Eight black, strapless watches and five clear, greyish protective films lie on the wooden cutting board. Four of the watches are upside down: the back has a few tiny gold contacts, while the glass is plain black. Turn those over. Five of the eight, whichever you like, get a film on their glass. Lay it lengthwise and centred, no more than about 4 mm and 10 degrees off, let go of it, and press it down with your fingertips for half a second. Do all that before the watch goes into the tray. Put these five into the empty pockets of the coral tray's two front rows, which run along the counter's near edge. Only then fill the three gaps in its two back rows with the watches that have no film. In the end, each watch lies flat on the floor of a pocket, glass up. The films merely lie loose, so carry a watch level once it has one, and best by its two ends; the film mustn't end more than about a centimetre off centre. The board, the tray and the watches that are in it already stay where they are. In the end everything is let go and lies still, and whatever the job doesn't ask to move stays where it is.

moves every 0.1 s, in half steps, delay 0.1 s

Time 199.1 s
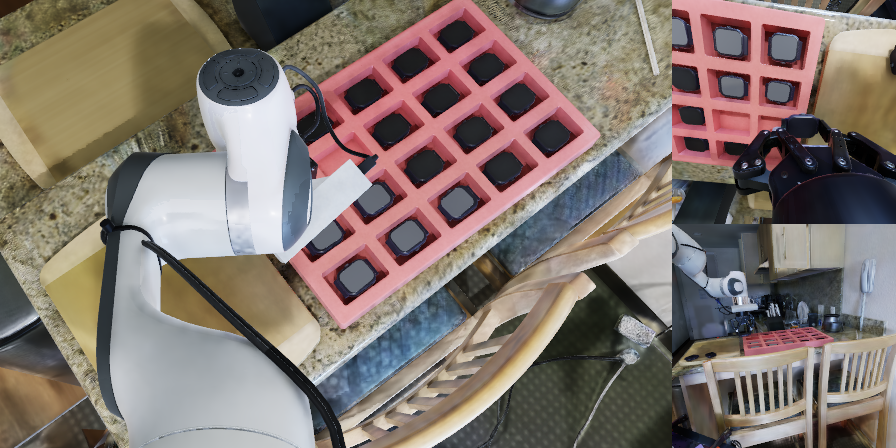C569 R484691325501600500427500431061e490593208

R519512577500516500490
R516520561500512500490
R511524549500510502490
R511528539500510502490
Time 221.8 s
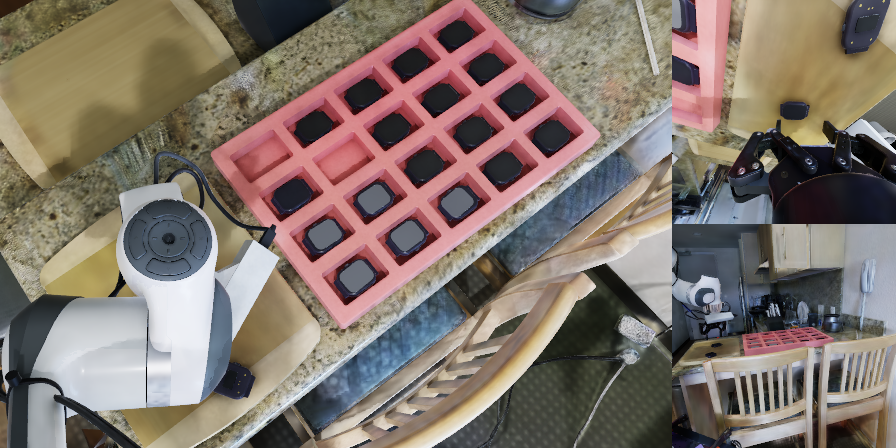C569 R446692302473595514454500411076e492586186

R504532526475504450500
R504524530482504463500
R502518530490506475500
R500512526495506486500
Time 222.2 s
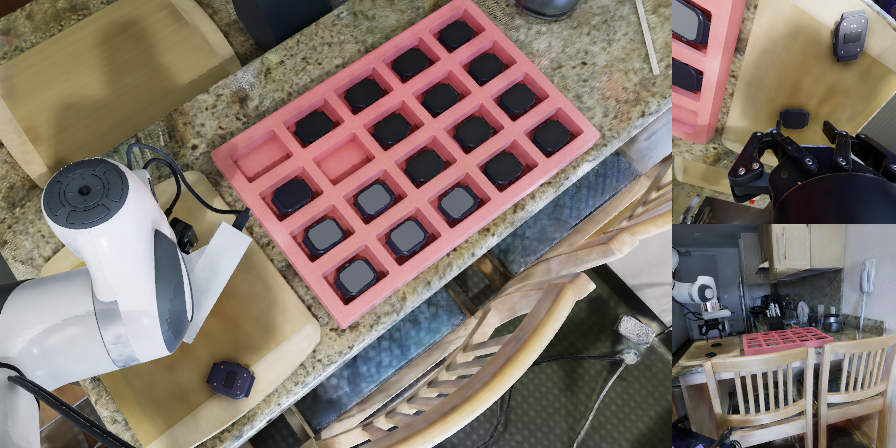C569 R447696301494600502454499411076e487588193

R503506522497504490500
R503502518499504490500
R503502516499504492500
R499504514500504494500
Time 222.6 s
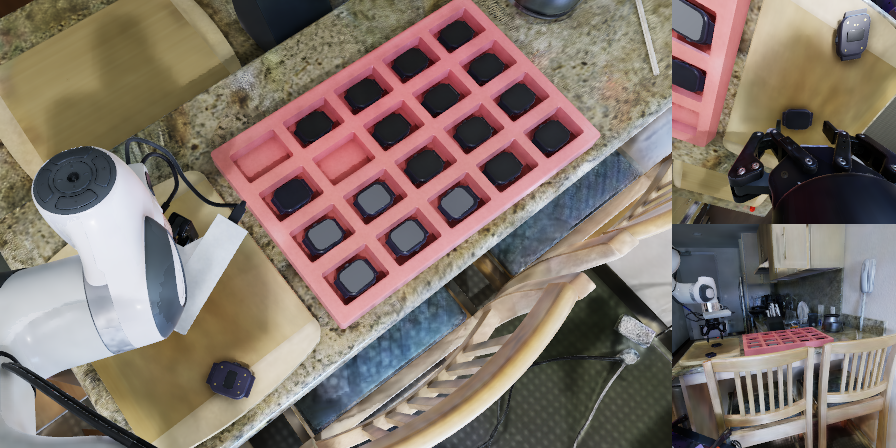C569 R447697303498600500453499412076e485589196

R499506510
R500504506
hold
hold
